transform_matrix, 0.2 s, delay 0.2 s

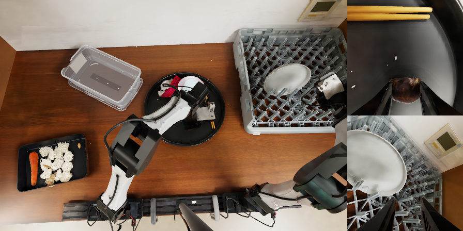R 386 -523 224, 89 -4 -45, 28 -73 63, 32. L 321 -66 36, 0 -22 -97, -99 -13 3, 34. Camera 26 34 897, 36 -2 -93, -5 -100 0
right matrix: 0.352 0.279 0.894 0.386 0.687 -0.725 -0.044 -0.523 0.636 0.629 -0.447 0.224; gripper: 0.032
left matrix: 0.130 -0.992 0.004 0.321 -0.966 -0.127 -0.224 -0.066 0.222 0.026 -0.975 0.036; gripper: 0.034

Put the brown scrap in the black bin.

right matrix: 0.351 0.279 0.894 0.386 0.686 -0.726 -0.043 -0.523 0.637 0.628 -0.447 0.224
left matrix: 0.225 -0.973 0.048 0.276 -0.944 -0.230 -0.236 0.021 0.241 0.008 -0.971 0.116; gripper: 0.032
